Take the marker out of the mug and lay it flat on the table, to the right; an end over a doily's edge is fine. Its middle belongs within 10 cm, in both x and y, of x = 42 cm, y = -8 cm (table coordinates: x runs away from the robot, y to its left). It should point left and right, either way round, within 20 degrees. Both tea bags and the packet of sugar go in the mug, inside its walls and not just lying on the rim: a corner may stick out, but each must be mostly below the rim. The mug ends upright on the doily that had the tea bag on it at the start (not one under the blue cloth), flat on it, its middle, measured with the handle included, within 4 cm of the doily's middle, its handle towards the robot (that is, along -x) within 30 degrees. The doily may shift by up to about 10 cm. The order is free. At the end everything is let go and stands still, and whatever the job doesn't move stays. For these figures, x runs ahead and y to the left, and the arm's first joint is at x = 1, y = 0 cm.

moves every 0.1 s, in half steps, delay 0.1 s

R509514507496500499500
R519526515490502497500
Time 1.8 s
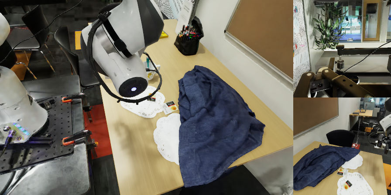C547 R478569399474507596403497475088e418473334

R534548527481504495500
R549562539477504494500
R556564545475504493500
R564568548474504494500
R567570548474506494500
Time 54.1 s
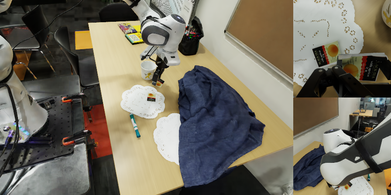C547 R528645415487599504543502590066e441512391

R480444545530544524490
R479452555531544525490
R479456562531544525490
R479464565531544525490
R481468566530544524490
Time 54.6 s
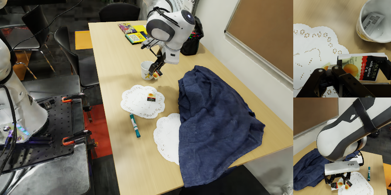C547 R524635423476593526564495576066e443506385

R481474569530544524490
R480478571530544524490
R476484568530544524490
R477488561527540524490
R480490548522534520490
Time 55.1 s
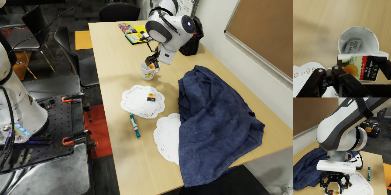C547 R520630437472583549582494557066e445505382

R485492539518528516490
R489492533514526514490
R490492528513524513490
R493494522513522510490
R493496518511520509490
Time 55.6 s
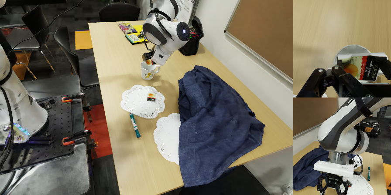C547 R517628444473575560589497545066e445504381

R497498510508516506490
R498500509507516508490
R497500510507516508490
R497500510508516506490
R498502506506514505490
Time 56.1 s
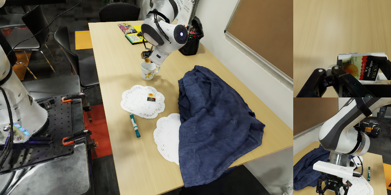C547 R516627448473571565592498540066e445504381

R500502503505512504490
R502504497503510502490
R502504497503510502490
R504504495503510502490
R502504497502508501490
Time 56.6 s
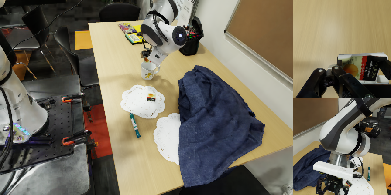C547 R516627449474570567593499538066e445504381

R504504495502506501490
R504504498
R504502498
R503502500
hold
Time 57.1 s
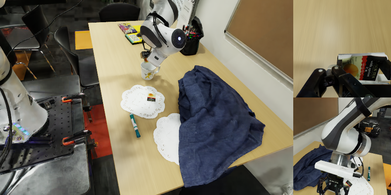C547 R516627448475568568594500535066e446503380

hold
hold
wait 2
R500520500497500500490
R500534500
R500544500
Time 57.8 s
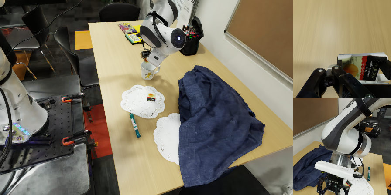C547 R516628448475569568594499534066e446503380

R503542500
R504542501
R509538502
R510536503
R512534504
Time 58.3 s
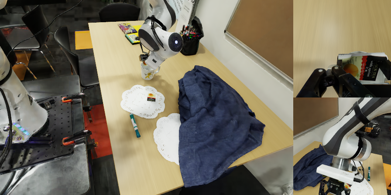C547 R514633448475570567594501534066e447505381

R513534506
R515534507
R515534507
R517528508500498497514
R516524505500498497508
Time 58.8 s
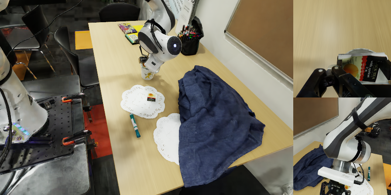C547 R514636447475570568594501533066e448507381

R516520505500496497508
R515518507
R515516507
R513516506
R512514504
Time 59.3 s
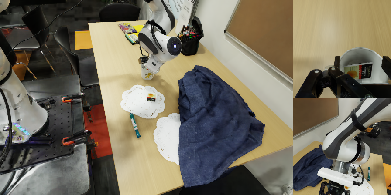C547 R515637448476570567594500534073e448508382

R508512503
R503506502
hold
R497494500
R496492499
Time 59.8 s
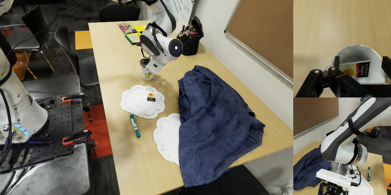C547 R516640448476571567594499535073e449510383

R496492499
R494494498
R494494498
R496494499
R496494499
R497496498
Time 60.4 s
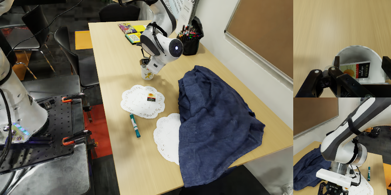C547 R516639448475570567594500535073e450510383

R497496498
R497496498
R497496498
R497498498
R497498498
R495500496
R495500496
R495500496
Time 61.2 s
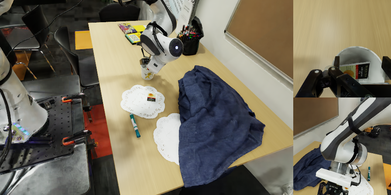C547 R516639448475570567594500535073e449510383

hold
hold
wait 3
R501482498
R504462495
R507456472491506498500
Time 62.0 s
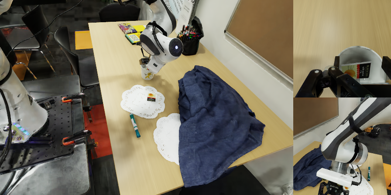C547 R516638448475570567594500535073e449509382

R510456452481512498500
R513474426468520498500
R514492412459524493500
R514512409455526492500
R511526409453528491500
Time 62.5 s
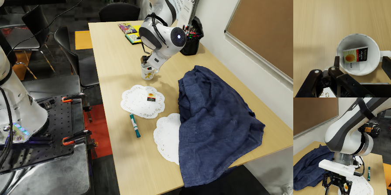C547 R518632437480579558596503529073e445502380

R510524436465522493500
R512528440463522491500
R517532440461522492500
R522538431455526490500
R524544427453526488500
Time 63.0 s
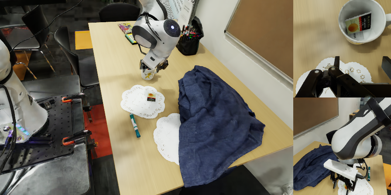C547 R519637423488591540599506516073e440500382

R526552429453526488500
R528554433456524488500
R531550445463520489500
R532542454469516488500
R533534462473514489500
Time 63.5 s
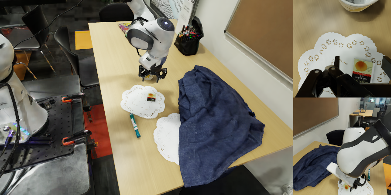C547 R519645411493598518600506502073e436503388

R532526469476512489500
R531522476479510488500
R532518482482508488500
R532514489486506489500
R532514492486506489500
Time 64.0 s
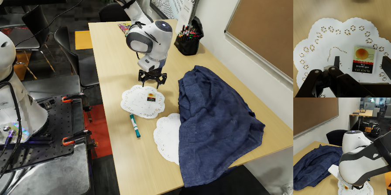C547 R519649404495600508600505495073e435506392

R533512491486506489500
R533514491486506489500
R534512496487504487500
R533510501489502488500
R532506505492502488500
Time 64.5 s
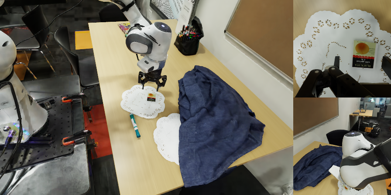C547 R519651402496600503600504492073e434508393

R533504506493502489500
R534502509495502491500
R534502509495500491500
R527502508496500492500
R519504505497500495500
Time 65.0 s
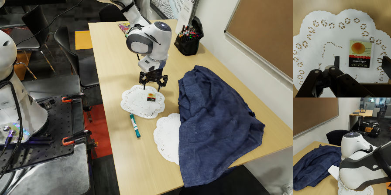C547 R522651402498600501600502492073e434510395

R509504502
R504502501
hold
hold
R497496500
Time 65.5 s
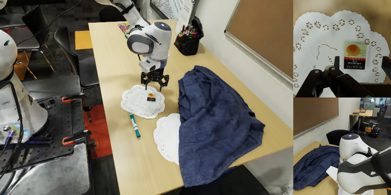C547 R524652402500600499600500492073e434512396

R497498500
R496498502
R496498502
R496498502
R496498502
R496498502
R496510502
R496522502
R496536502502498501500
R496544502
R503546500
R507544501501496498500
R512536502502494497500
R513532503502494497500
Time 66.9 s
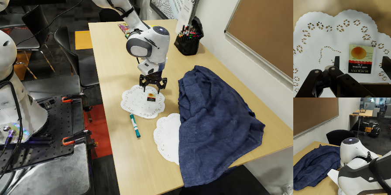C547 R522657402499600499600501491073e435514397

R513530503
R512530504
R512532504
R512528504
R512524502
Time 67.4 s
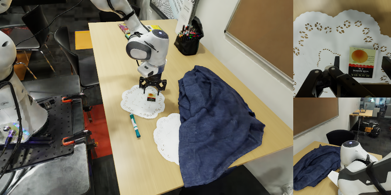C547 R522660402500600499600500492073e436516398

R512518502
R512514502
R510514503
R510514503
R509512502
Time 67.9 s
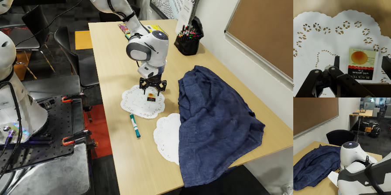C547 R523661403500600499600500493073e436518398

R507510501
R504504501
hold
hold
hold
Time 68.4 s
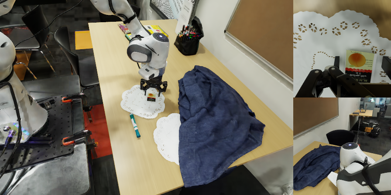C547 R524663403500600500600500494073e438519398

hold
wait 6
R497498500500500500462
R497498500500500500462
R497498500500500500464
R497498500500500500475
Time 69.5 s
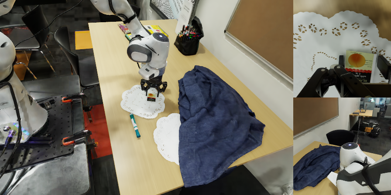C547 R524663403501600500600499494056e437519398

R497498500500500500484
R497498500500500500484
R497498500500500500484
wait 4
R497476498
R497454498
R494426513509494502490
R491408531519490505490
R482402552531482509490
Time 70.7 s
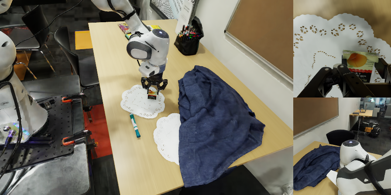C547 R525658405502600502600498495052e436515397

R476402565541478512490
R474406574547476515490
R473412578552474515490
R475420583553472514490
R477428587553472514490
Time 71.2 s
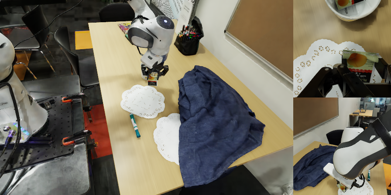C547 R522641418497597526600501509052e436503388

R477440589551474513490
R483450592547476512490
R489462581538480510490
R494474572532482508490
R496482563528484507490
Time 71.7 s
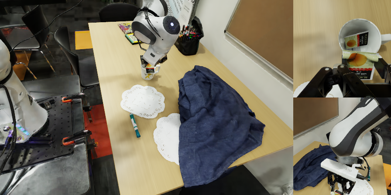C547 R518631433486585550597502523051e439498380

R498488554525486507490
R502492545521488506490
R505498535518490507490
R509504525512492507490
R508508522511494506490
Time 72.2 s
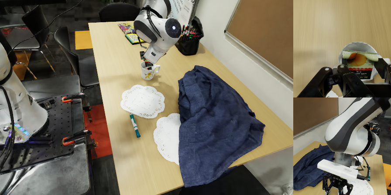C547 R516627442482578560595499530051e441499379

R508508522511494506490
R507508523511492506490
R507508523512492507490
R508508522509494507490
R510510516508494506490
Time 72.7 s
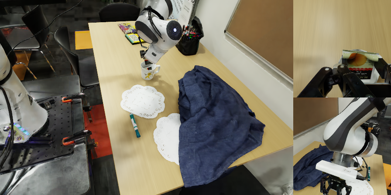C547 R515627446479575563594498533051e442500379

R510510510505496507490
R509510507505496507490
R509510505503498505490
R509510505503498505490
R510510503503498505490
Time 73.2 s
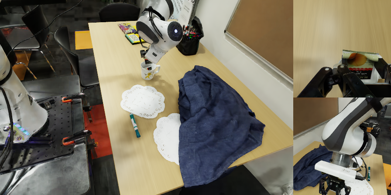C547 R515626447478574564594498534051e443500379

R509510502
R509510502
R503506502
hold
R498498503
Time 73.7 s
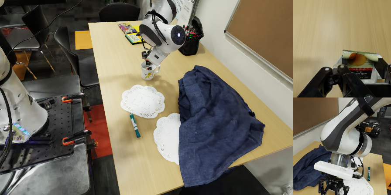C547 R516628447476572565594500534051e445503380

R497496500
R498496499
R498496499
R498496499
R498496499
R498496499
R498496499
R498496499
R497510498
R498524496
R498538496
R498548496
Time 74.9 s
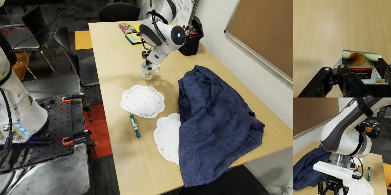C547 R516629448476572565594500534051e446503380

R498552496
R501548498
R506538499
R510534500
R512532502
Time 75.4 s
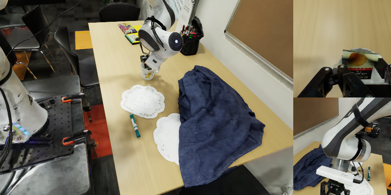C547 R515634447475572565594501534051e447506381

R513532503
R512534502
R512532502
R512528502500500497514
R512522502498500496507
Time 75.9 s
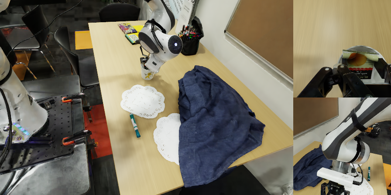C547 R515637447475572565594501535051e448508382

R513518503498500496507
R512516502
R512516502
R510516500
R508514499
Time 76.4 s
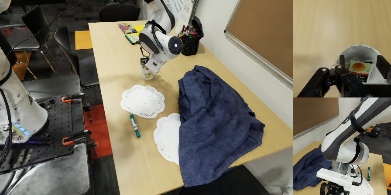C547 R515638447476572565594500535058e449509382

R506508499
hold
hold
hold
hold
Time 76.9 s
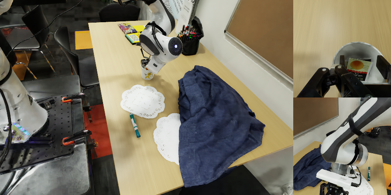C547 R516640447476572565594500535058e449509382

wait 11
R498478496
R499456494
R492448484494494495500
R485448470486486489500
R477468459478480480490
R468488457471476475490
R461504456471472472486
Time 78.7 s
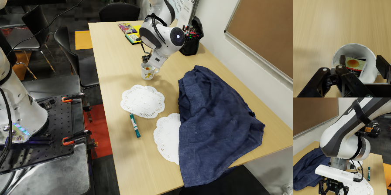C547 R517633445478577560591494541052e446505381

R461510459471472472494
R468510459476476479495
R474506462479480481495
R480504464482482484495
R483502466482482484500
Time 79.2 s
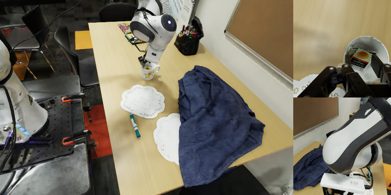C547 R512635440483587545583488554039e439500383

R484502469484484485500
R484502472486484486500
R484500472486486486500
R487498474489490491500
R491496480492492494500
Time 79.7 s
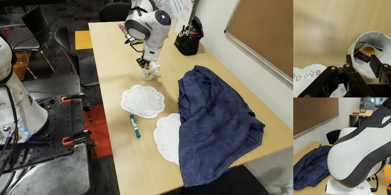C547 R511637437487592537577486562037e436499384

R492494484494494498500
R497494485494496498500
R496494486496496499500
R494494488
R493496492
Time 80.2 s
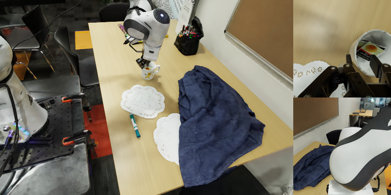C547 R510637436488593535576486563037e435498384

R494496495
R497498498
hold
hold
hold
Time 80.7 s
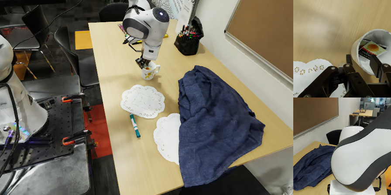C547 R510636435488593534575486564037e434498384

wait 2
R495516506
R491528511
R490538515
R493538515
R499540517
R506536518
R509536520
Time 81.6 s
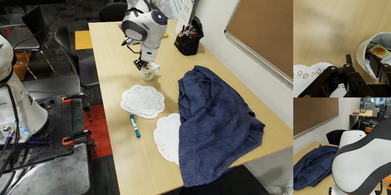C547 R507639435486593533575488565037e434499385

R514534521
R515536522502502494500
R515536522502502494500
R518534522502502494500
R519528518502502494500
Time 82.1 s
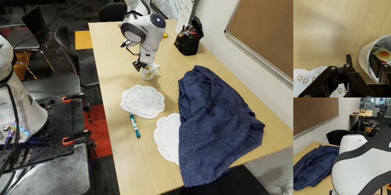C547 R505643436485593533575489565037e435501387

R520524516502502494500
R522520515502502494462
R522518515502502494462
R522518515502502494465
R514518511502500497476
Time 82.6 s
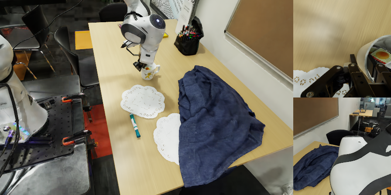C547 R507643437487593534576488564019e435502388

R508518503501500498486
R500512497500498500493
R500512497500498500493
R500512497500500500493
R500512497
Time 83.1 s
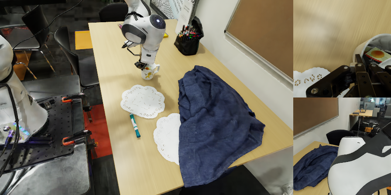C547 R508644438488593535576486564006e435503388

R500512497
R498512496
R498512496
R498512496
R498512496
R498512496
R498512496
R498512496
R498512496
R498512496
R498512496
R498512496
R498512496
R498512496
R498512496
R498512496
R498494496499492502493
R498474496499484502493
R500460490499470502493
R502446484499458502493
R505446481500452503493
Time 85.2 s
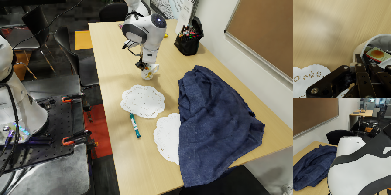C547 R508643438486594532570486570006e436503388

R508446483503448502493
R510450485505446504493
R510456485503444505493
R511462483502444504493
R512466482502444504493
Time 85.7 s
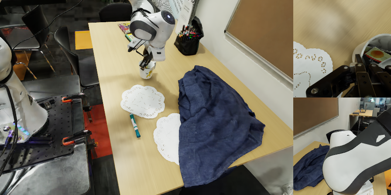C547 R509640434477594526543486589006e438503386

R513470480502444504493
R512472479500444503493
R513472480500444503493
R512470479499444504493
R512470479499444504493
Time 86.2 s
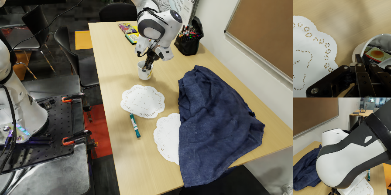C547 R510641430469594516509486599006e442506386

R513468480501444506493
R515468478501444506493
R513468477499444504493
R514468476499444504493
R511468476499444504493
